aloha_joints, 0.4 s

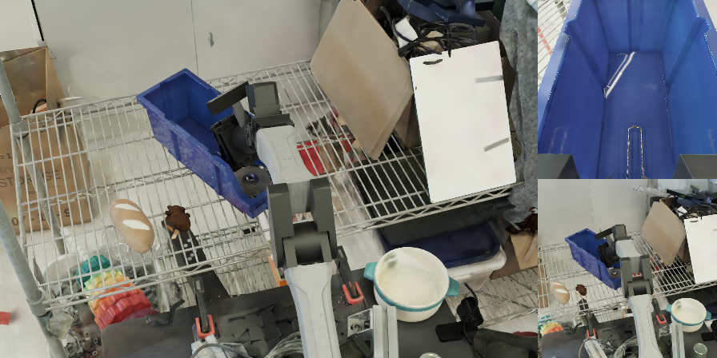R joints -2 151 135 -31 -27 -23, 634 36 64, 63 43 -65, 54 -84 -4, 26. Camera -358 177 1116, 65 -15 -74, -22 -98 0
[-0.042, 2.632, 2.349, -0.538, -0.476, -0.397, 0.35]

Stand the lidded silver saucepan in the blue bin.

[-0.124, 2.306, 2.061, -0.601, -0.505, -0.484, 0.36]
